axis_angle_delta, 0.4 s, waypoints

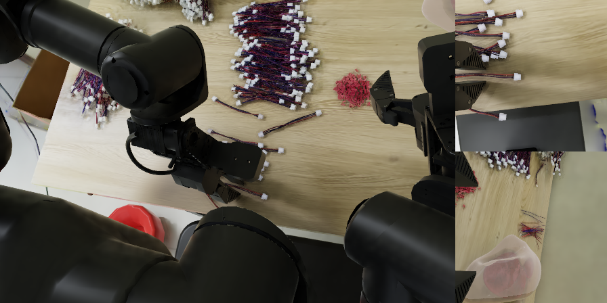R 368 -342 137, 78 22 -59, 26 -97 -1, 108. L 180 -36 15, -1 0 -100, -99 13 1, 15. Camera 52 -348 742, 23 41 -88, 21 -91 -37

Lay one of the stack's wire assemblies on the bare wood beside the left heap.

left position: 0.0 0.1 -0.1; rotation: 0.06 -0.70 -0.72 0.3; gripper: 1.3
